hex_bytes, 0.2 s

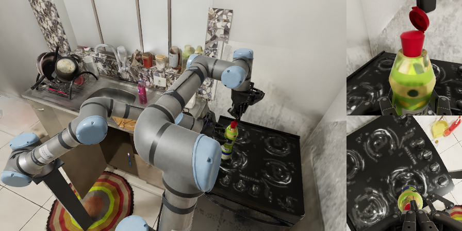R 302 632 683, 11 98 -14, -80 0 -60, 0. L 288 760 697, 93 38 -4, -5 0 -100, 58. Camera 1628, 0 66 75, 100 0 0

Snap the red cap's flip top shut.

7E77F9801800800800FFF800800800800800800CBD
